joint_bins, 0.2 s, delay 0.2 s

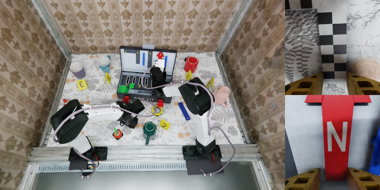R joints 31 120 66 36 38 12, 508 -95 114, 96 -11 -26, -12 -99 0, 29. L joints -58 93 47 -37 -5 -28, 172 82 13, 14 -6 -99, -45 -89 -1, 25. Camera -159 8 901, 51 0 -86, -1 -100 -1

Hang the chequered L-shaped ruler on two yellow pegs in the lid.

128 128 128 128 128 128 79 128 128 128 128 128 128 46
